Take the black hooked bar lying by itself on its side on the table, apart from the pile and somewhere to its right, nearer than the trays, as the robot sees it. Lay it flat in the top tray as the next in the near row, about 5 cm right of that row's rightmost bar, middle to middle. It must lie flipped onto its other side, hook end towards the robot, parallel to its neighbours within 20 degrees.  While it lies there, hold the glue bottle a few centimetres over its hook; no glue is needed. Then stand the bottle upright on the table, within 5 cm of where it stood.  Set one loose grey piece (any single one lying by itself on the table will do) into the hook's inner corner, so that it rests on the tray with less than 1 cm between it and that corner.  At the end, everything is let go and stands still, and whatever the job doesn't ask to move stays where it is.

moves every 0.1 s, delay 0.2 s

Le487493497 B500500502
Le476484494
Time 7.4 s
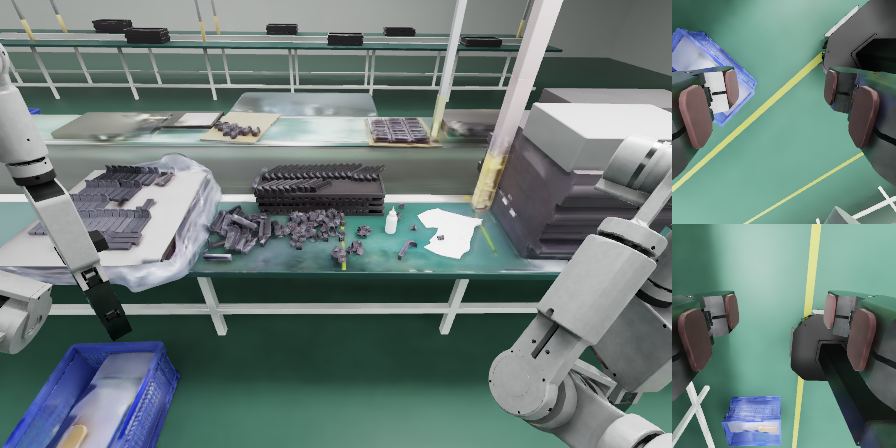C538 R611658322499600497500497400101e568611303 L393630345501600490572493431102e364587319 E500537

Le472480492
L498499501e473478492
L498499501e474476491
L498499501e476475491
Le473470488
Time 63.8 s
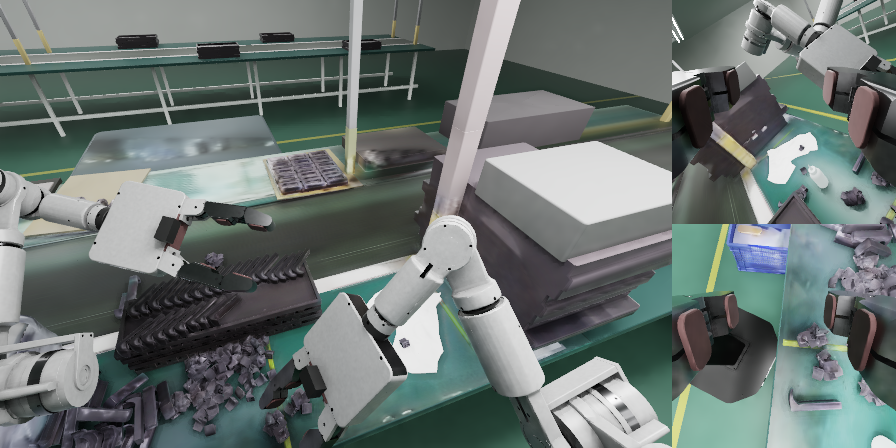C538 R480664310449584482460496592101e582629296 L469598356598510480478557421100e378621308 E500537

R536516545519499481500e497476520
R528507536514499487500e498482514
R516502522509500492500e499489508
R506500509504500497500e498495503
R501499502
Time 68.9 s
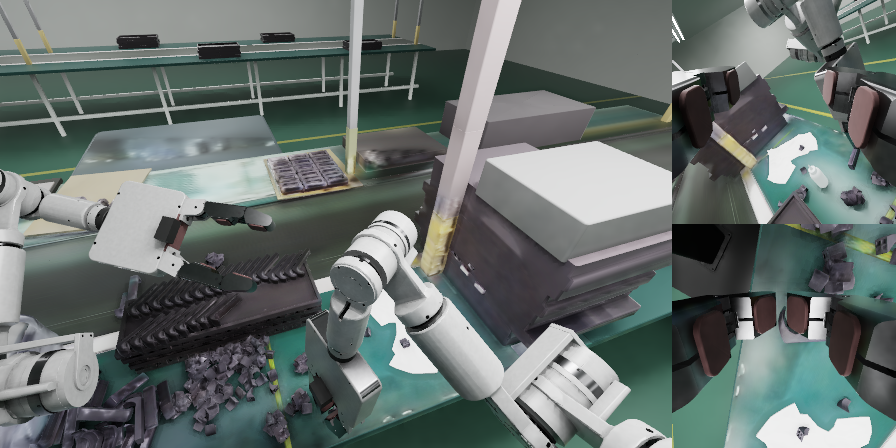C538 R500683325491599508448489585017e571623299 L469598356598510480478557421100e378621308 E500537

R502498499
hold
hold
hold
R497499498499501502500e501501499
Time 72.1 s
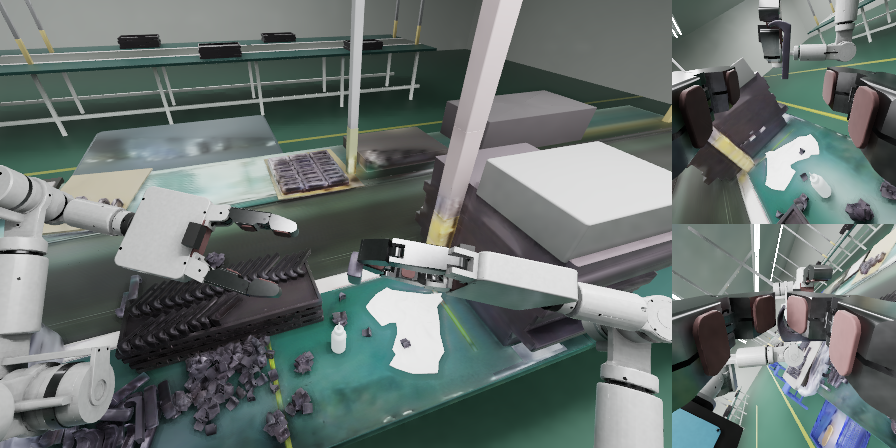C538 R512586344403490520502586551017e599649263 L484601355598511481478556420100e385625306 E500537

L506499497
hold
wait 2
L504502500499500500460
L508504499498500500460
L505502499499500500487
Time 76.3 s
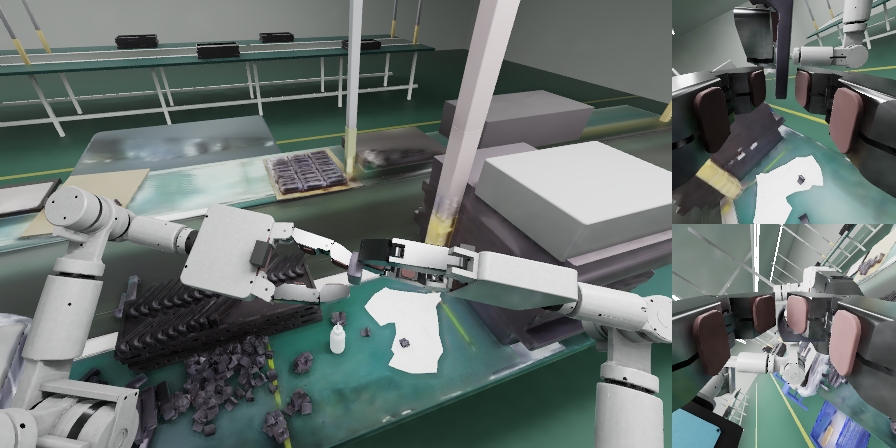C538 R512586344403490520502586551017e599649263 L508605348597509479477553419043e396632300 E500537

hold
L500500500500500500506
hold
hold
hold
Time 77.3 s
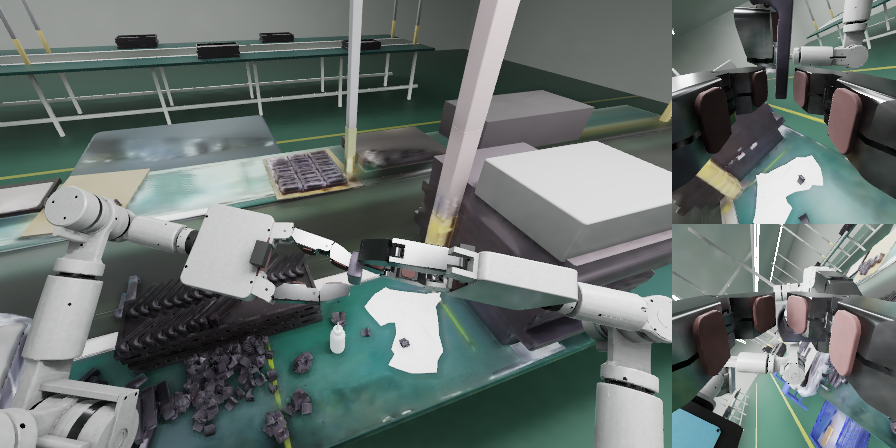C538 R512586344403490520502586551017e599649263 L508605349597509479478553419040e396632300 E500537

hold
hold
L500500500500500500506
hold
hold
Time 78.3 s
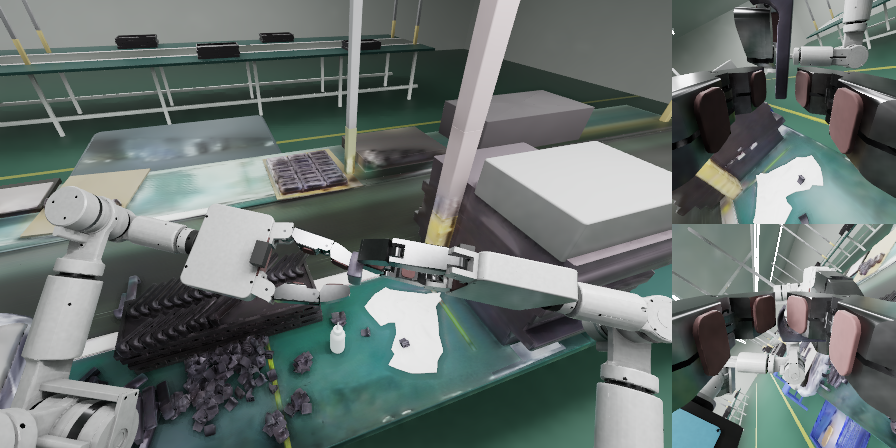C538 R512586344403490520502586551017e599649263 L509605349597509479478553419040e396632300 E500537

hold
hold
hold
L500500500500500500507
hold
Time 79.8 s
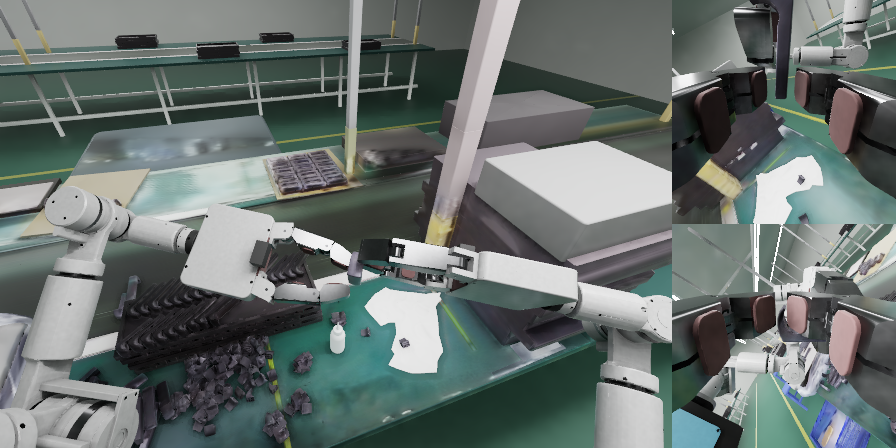C538 R512586344403490520502586551017e599649263 L509605349597509479477553419039e396632300 E500537

hold
hold
hold
hold
hold
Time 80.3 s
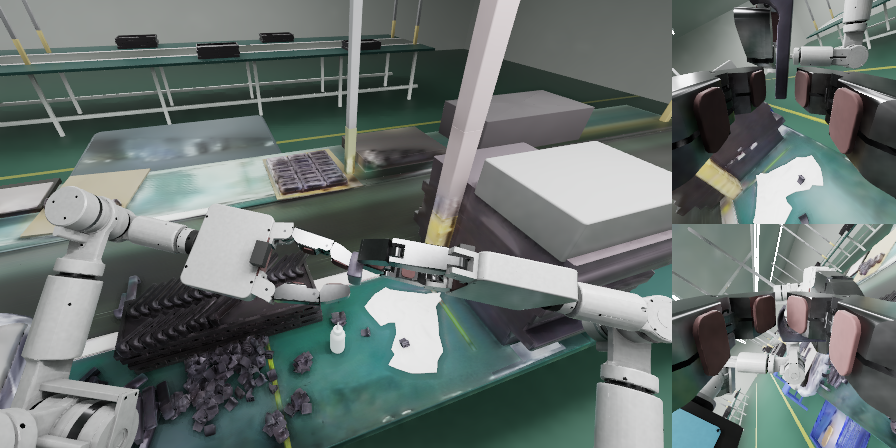C538 R512586344403490520502586551017e599649263 L509605349597509479477553419043e396632300 E500537

hold
L500499500500500500507
hold
hold
hold
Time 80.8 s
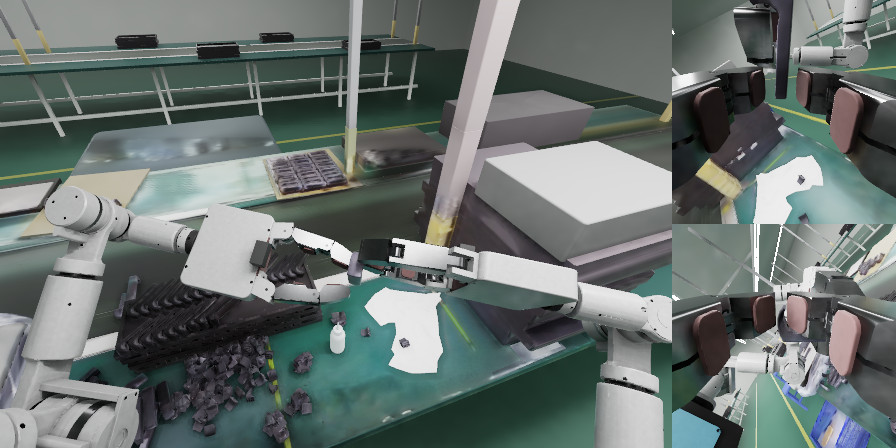C538 R512586344403490520502586551017e599649263 L509605349597509479477553419042e396632300 E500537

L500500500500500500505
hold
hold
L500500500500500500505
hold
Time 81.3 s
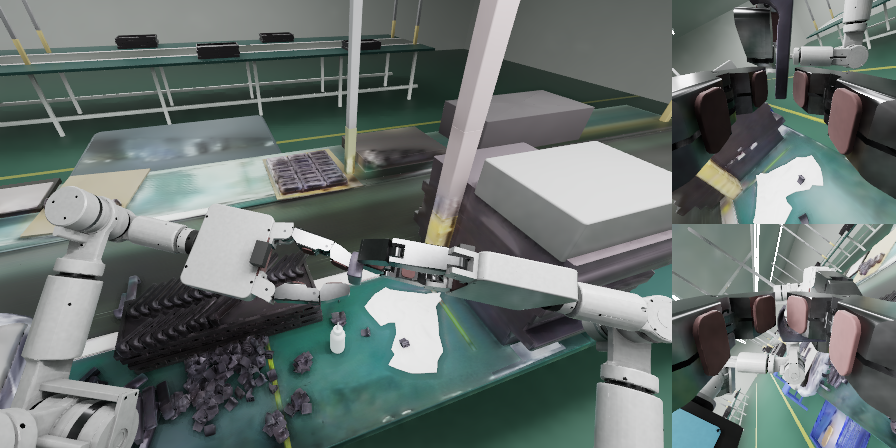C538 R512586344403490520502586551017e599649263 L509605349597509479477553419040e396632300 E500537

hold
hold
L500499500500500500507
hold
hold
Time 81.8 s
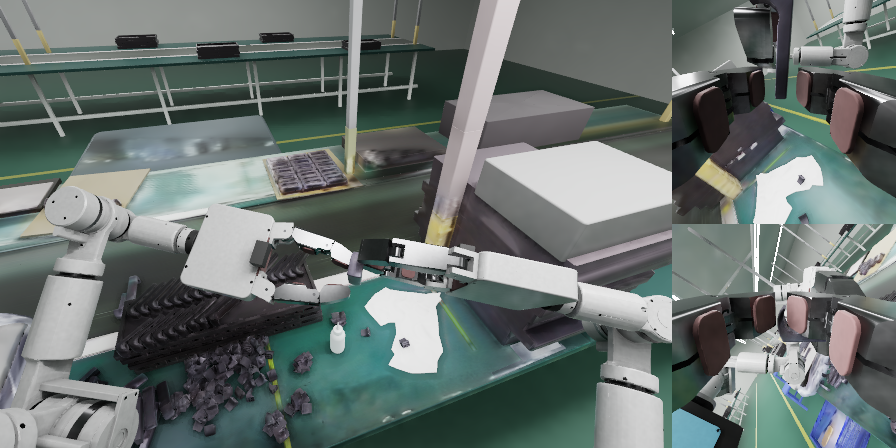C538 R512586344403490520502586551017e599649263 L509605349597509479477553419044e396632300 E500537

hold
hold
hold
hold
L500500500500500500506
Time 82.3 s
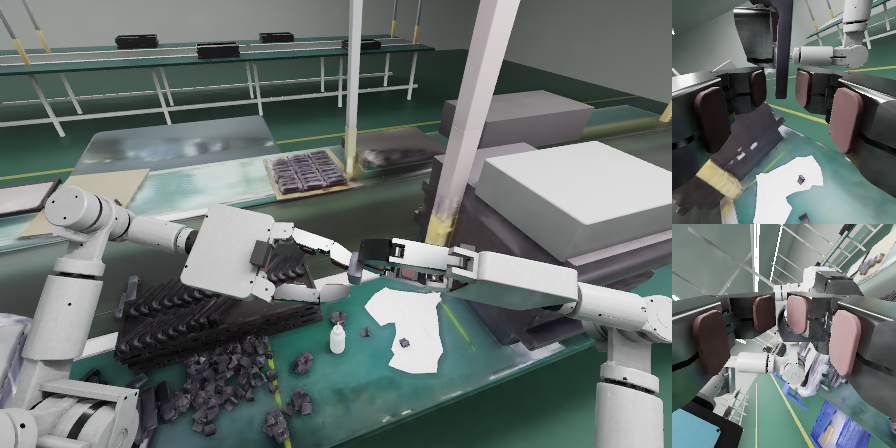C538 R512586344403490520502586551017e599649263 L509605349597509479477553419040e396632300 E500537

L502500500500500500496
L503500499500500500494
L503500499
L502500500500501499506
L501500500500501499492
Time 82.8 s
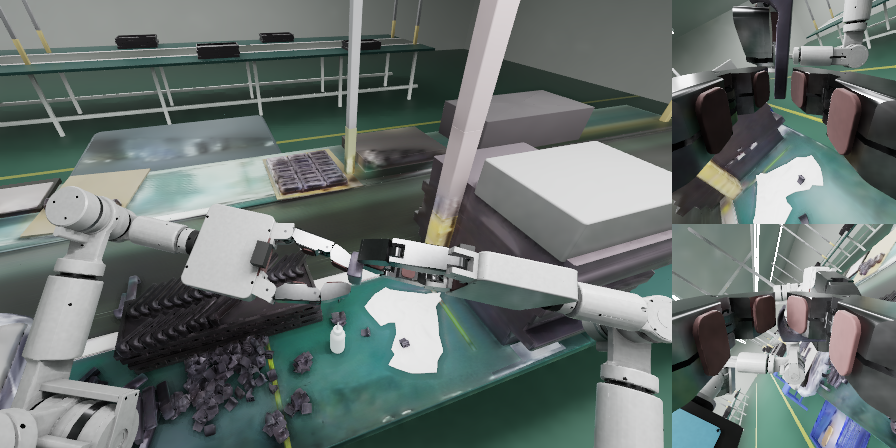C538 R512586344403490520502586551017e599649263 L509605348597510479477554419036e396632300 E500537

hold
L502500500
L503500499500500500494
L502499499500500500494e494500500
Le493499500
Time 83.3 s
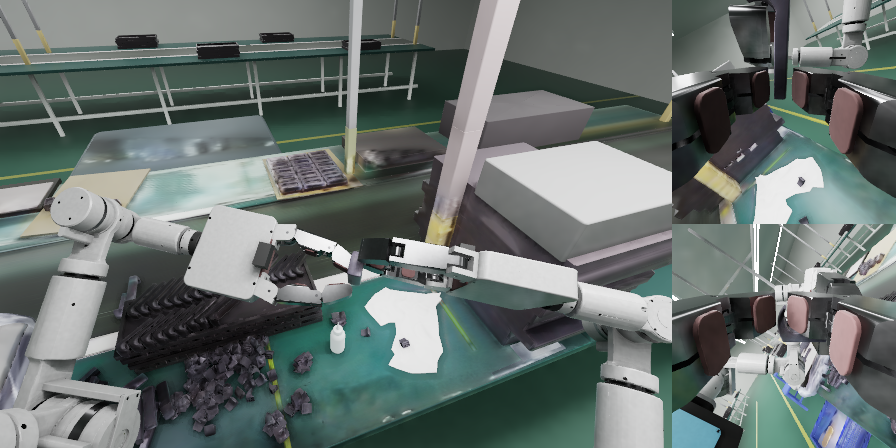C538 R512586344403490520502586551017e599649263 L510606348597509478477554419026e396632300 E500537

L501501500500500500496
L502500500
L502500500499500500508
L502500500
L502500499
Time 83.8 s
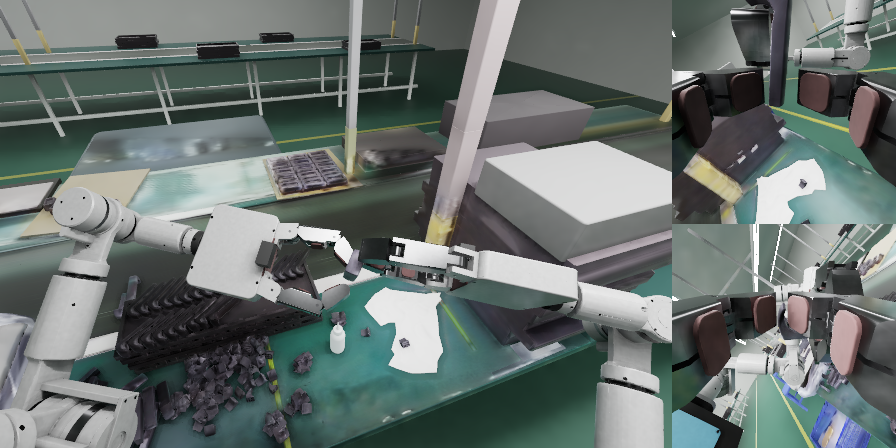C538 R512586344403490521502586551017e599649263 L511605348597508479478554419017e395632300 E500537

L503500499
hold
hold
hold
Le494499500
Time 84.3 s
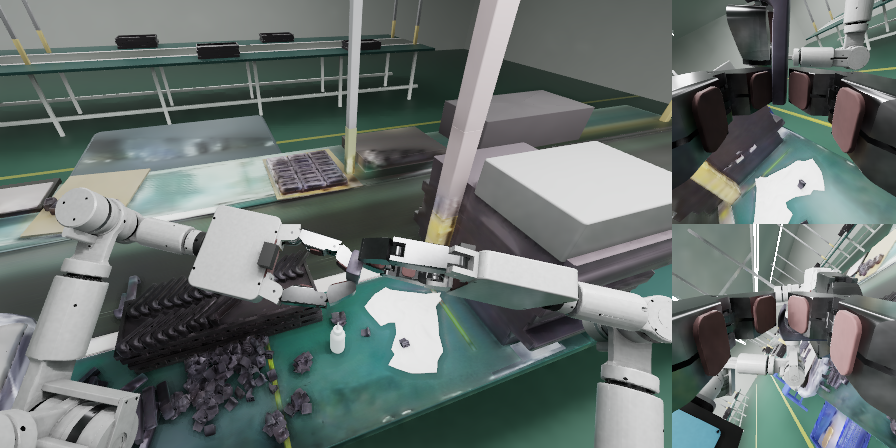C538 R512586345403490521502586551017e599649263 L512605348597509479477553419018e395632300 E500537

Le494499500
hold
hold
hold
R500500500500500499522
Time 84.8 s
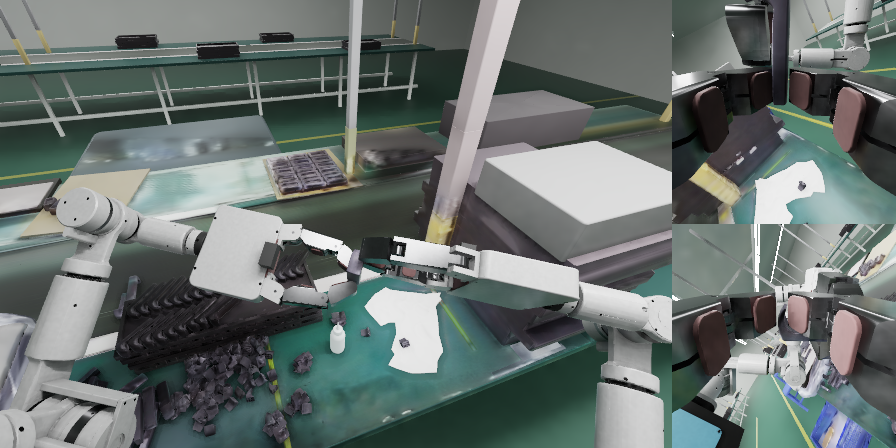C538 R512585344403489520501586551017e599649263 L512605347597508478477554419018e395632300 E500537

R500500500500500500522
R500500500500500500507
hold
hold
R500499500500500500507
hold
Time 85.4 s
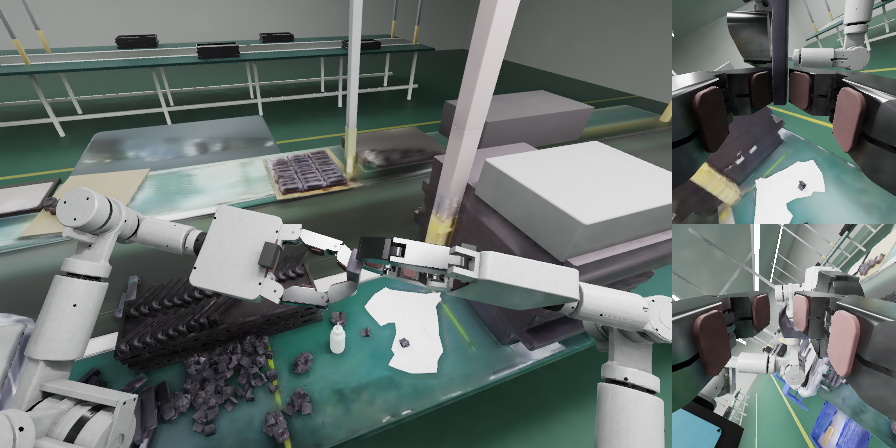C538 R512586344403490520502586551036e599649263 L512605348597508478477553419018e395632300 E500537

hold
R500500500500500500505
hold
hold
hold
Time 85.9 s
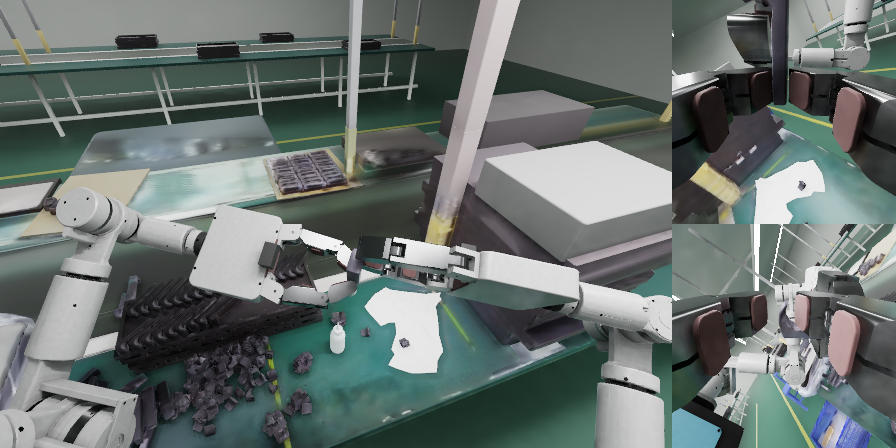C538 R512586344403490520502586551037e599649263 L512605348597508478477553419018e395632300 E500537

R500500500500500500505
hold
hold
R500499500500500500507
hold
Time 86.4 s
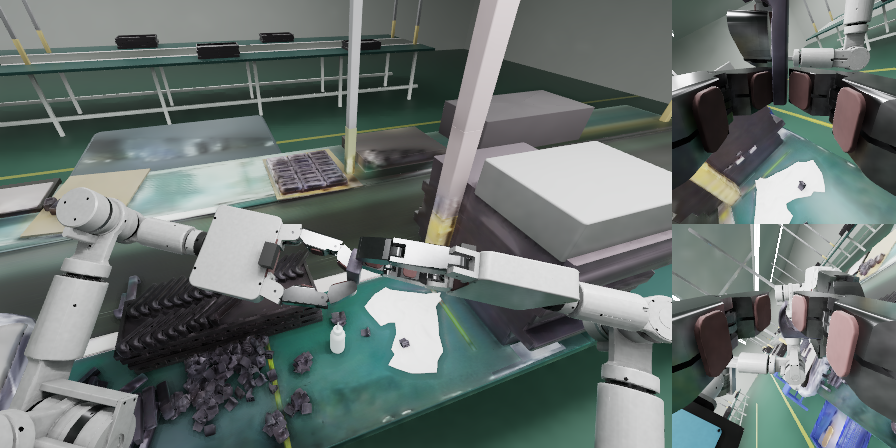C538 R512586344403490520502586551036e599649263 L512605348597508478477553419018e395632300 E500537

hold
R500500500500500500505
hold
hold
hold
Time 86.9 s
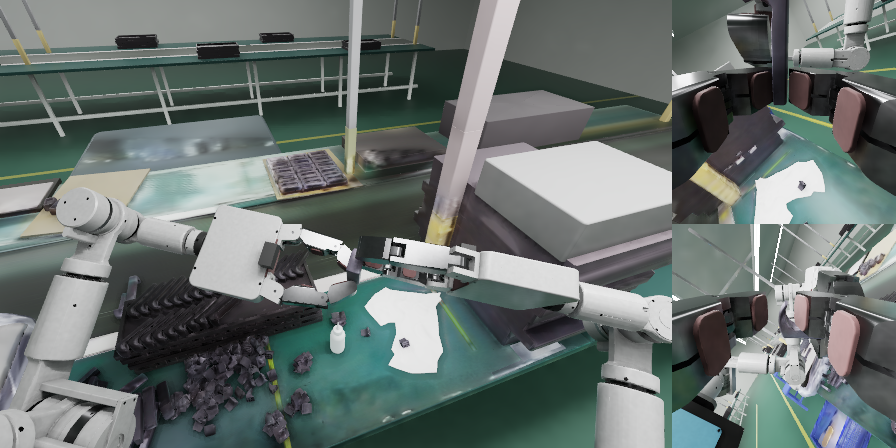C538 R512586344403490520502586551036e599649263 L512605348597508478477553419018e395632300 E500537

hold
hold
hold
hold
hold
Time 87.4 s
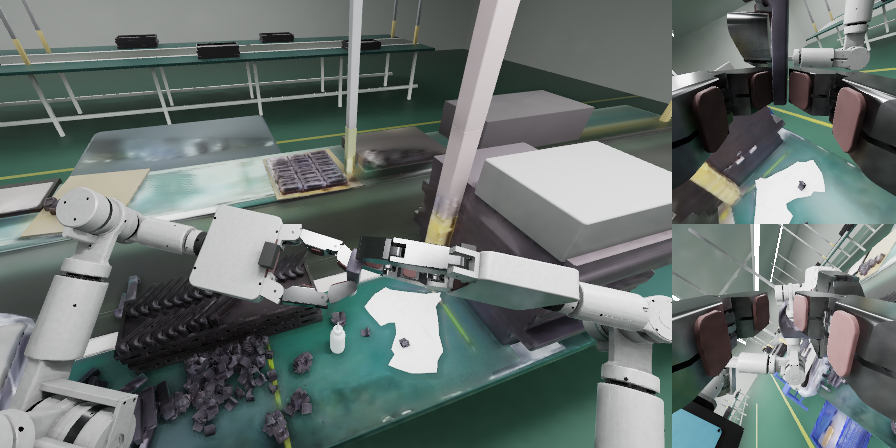C538 R512586344403490520502586551038e599649263 L512605348597508478477553419018e395632300 E500537

hold
R500499500500500500506
hold
hold
R500500500500500500507
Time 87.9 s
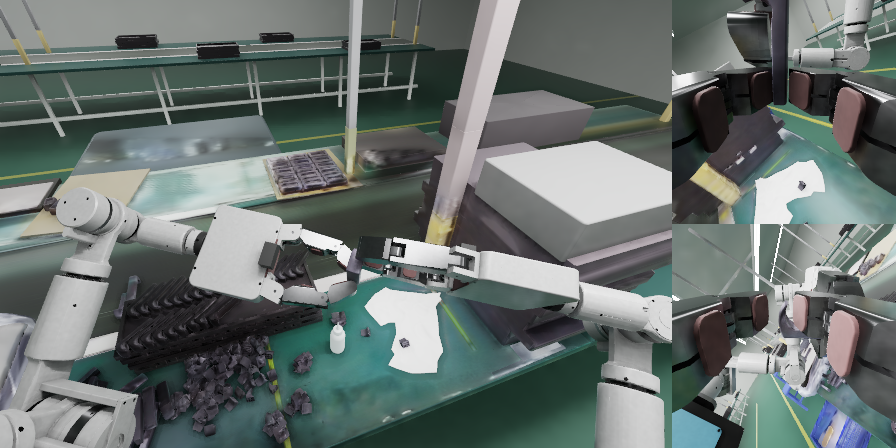C538 R512586344403490520502586551035e599649263 L512605348597508478477553419018e395632300 E500537

hold
hold
R500499500500500500505
hold
hold
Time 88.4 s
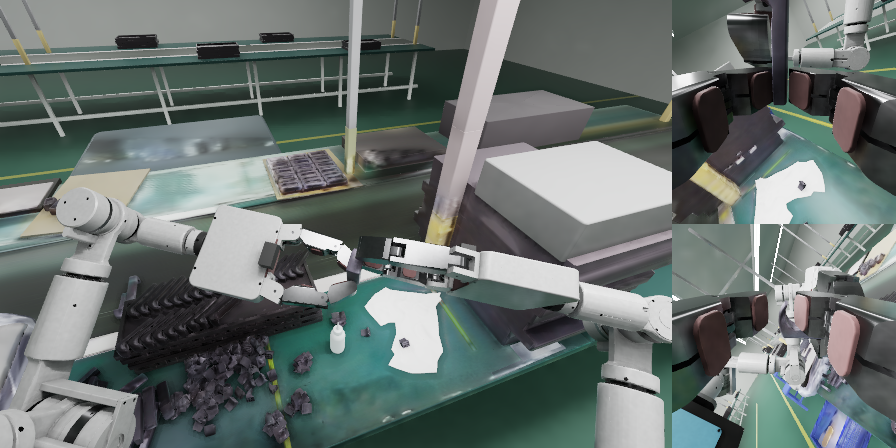C538 R512586344403490520502586551039e599649263 L512605348597508478477553419018e395632300 E500537

hold
hold
hold
hold
R500500500500500500506
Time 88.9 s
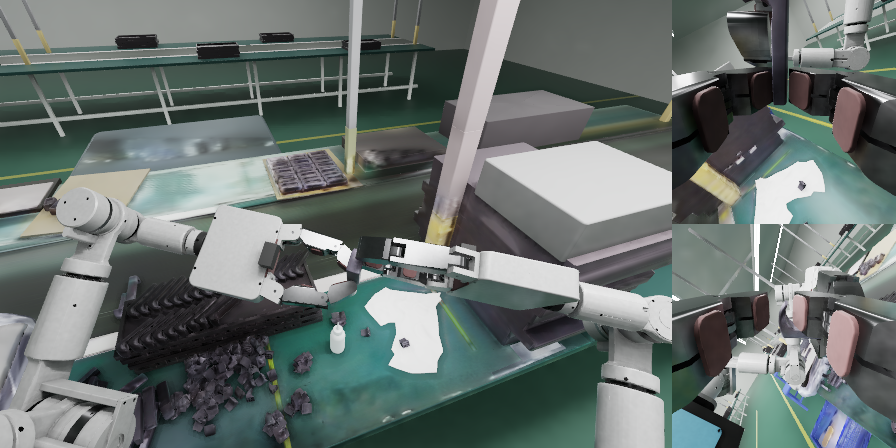C538 R512586344403490520502586551035e599649263 L512605348597508478477553419018e395632300 E500537

hold
hold
R500500500500500500506
hold
hold
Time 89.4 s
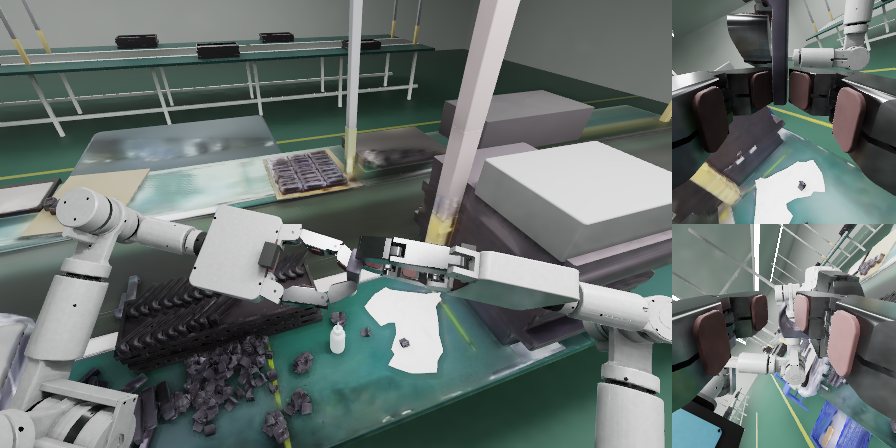C538 R512586344403490520502586551039e599649263 L512605348597508478477553419018e395632300 E500537

R500500500500500500505
hold
hold
hold
hold
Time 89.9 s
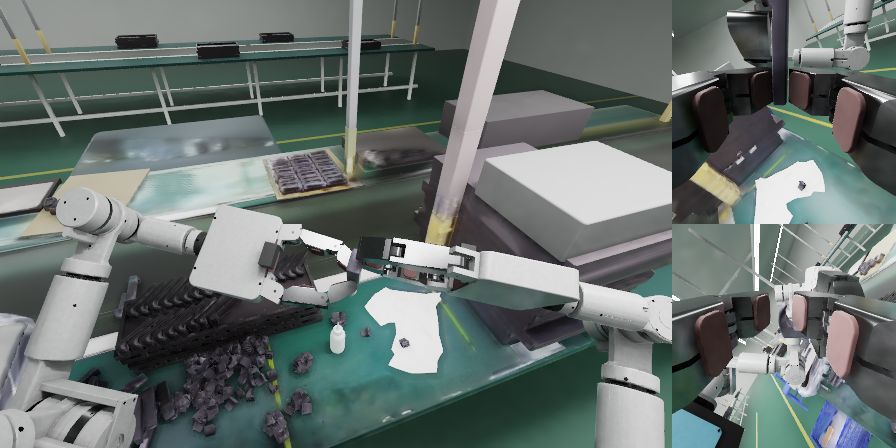C538 R512586344403490520502586551036e599649263 L512605348597508478477553419018e395632300 E500537

hold
hold
R500499500500499500505
hold
hold
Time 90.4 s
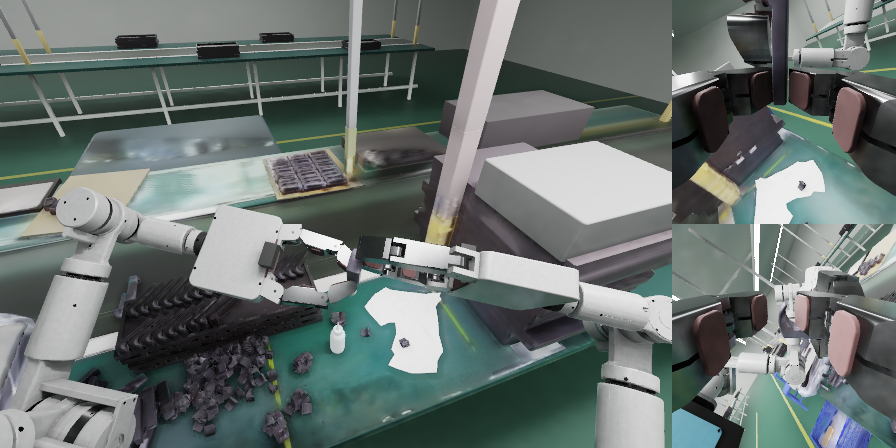C538 R512586344403490520502586551039e599649263 L512605348597508478477553419018e395632300 E500537

R500500499500500500507
hold
hold
R500499500500500500505
hold
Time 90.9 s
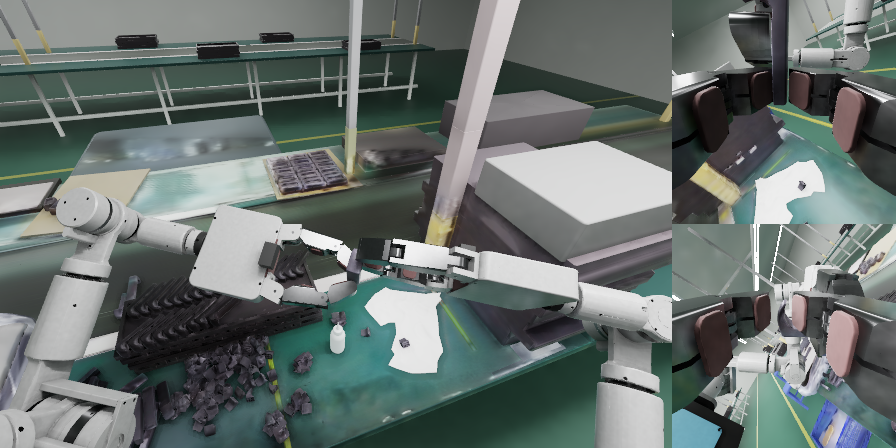C538 R512586344402490520502586551036e599649263 L512605348597508478477553419018e395632300 E500537

hold
hold
hold
hold
hold
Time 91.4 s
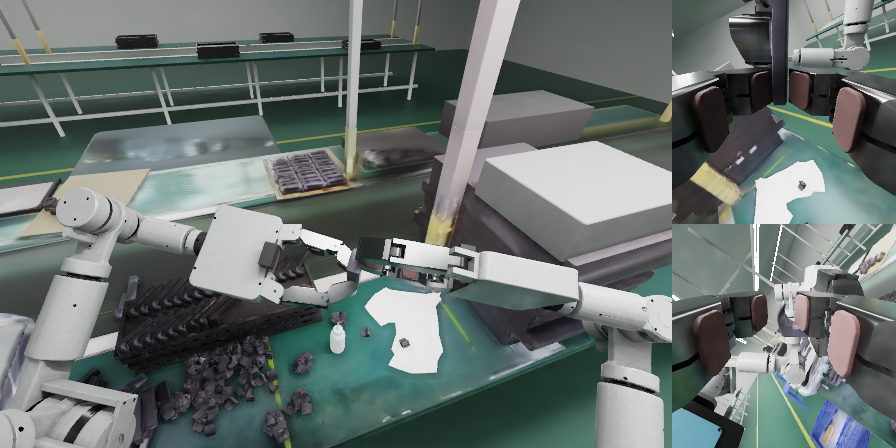C538 R512586344402490520502586551038e599649263 L512605348597508478477553419018e395632300 E500537

R500500500500500500505
hold
R504500500 L495500501
R508500500500500500507 L492499502
R509500500 L492499502
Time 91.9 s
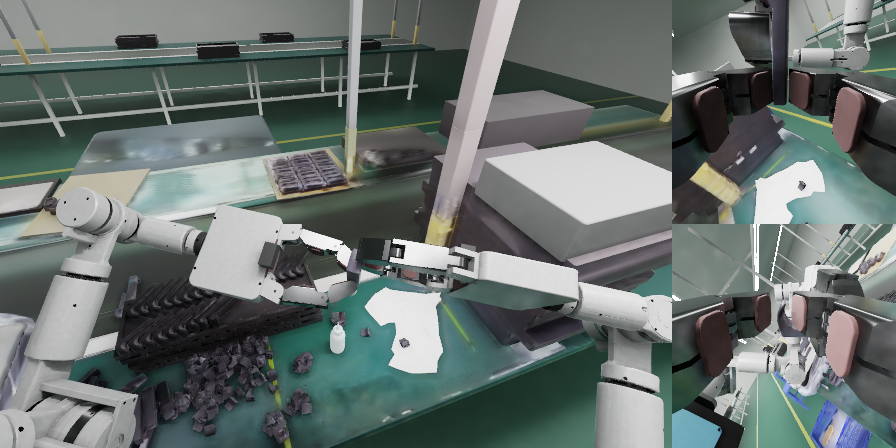C538 R512586344402490520502586551036e599649263 L512605348597508478477553419018e394632300 E500537

R507500500 L493499501
R506500499500500500540 L493498502
R506499499500500500540 L494498502
R506498499500500500540 L495498501
R505498499500500500527 L495498501
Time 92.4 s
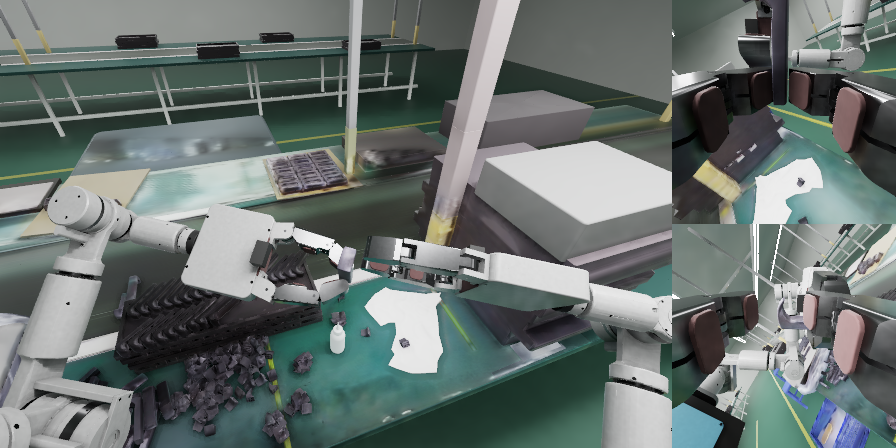C538 R516586343402490520502586551068e601649264 L508605348597508478477553418018e392632301 E500537

R504499500500500500510 L495498501
R504499500 L496498501
R503499499 L497498501
R503499499 L497498501
R503499500 L497499501
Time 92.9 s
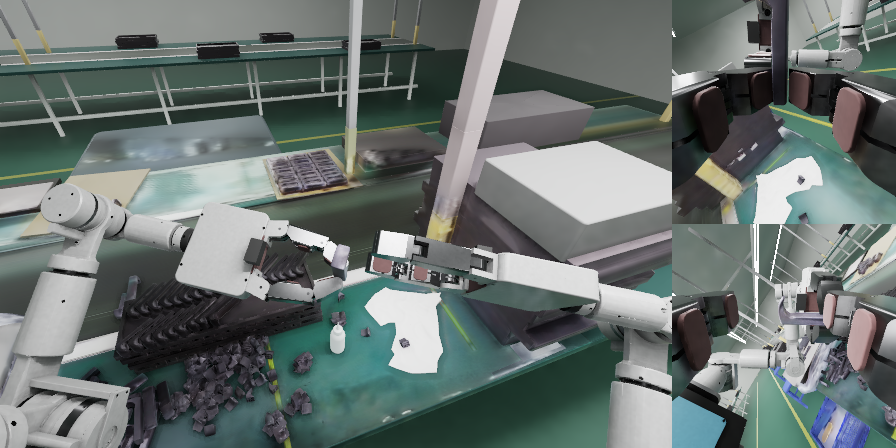C538 R518586343402490520502586551101e603649264 L506604349597508478477553419018e391631301 E500537

R503500500 L497499501
R502500499 L498498500
R502499499 L498498500
R502499500 L498499501
R502499500 L498499501
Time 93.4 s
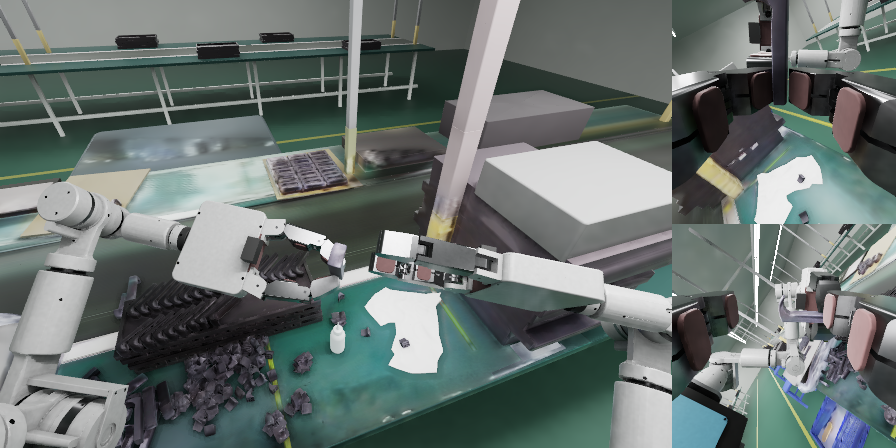C538 R520586343402490520502586551101e604649264 L505603349597508478477553419018e390631302 E500537

R503499500 L498499500
R503499500 L498499500
R502499500 L497498501
R502500499 L497498501
R502500499 L498499501
